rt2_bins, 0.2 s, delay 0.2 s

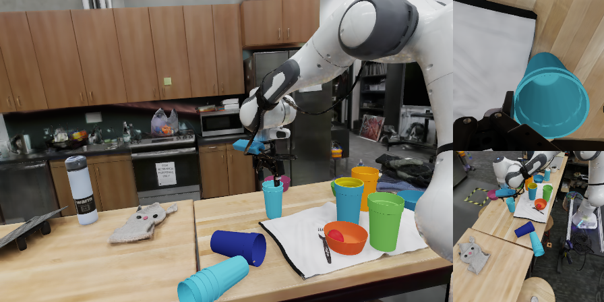R 624 82 135, -4 -2 -100, 97 26 -4, 88. Camera -207 435 493, 94 -23 -24, -26 -96 -9

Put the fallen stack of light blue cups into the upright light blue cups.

0 111 145 131 125 127 132 0
